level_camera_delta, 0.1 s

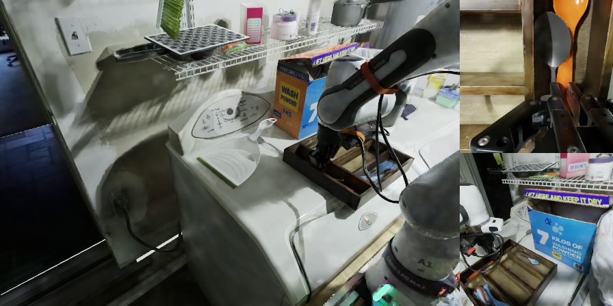R 290 536 655, 0 100 0, -81 0 -59, 15. Camera 569, 0 59 81, 100 0 0

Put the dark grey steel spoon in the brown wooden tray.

R500450500500500500501
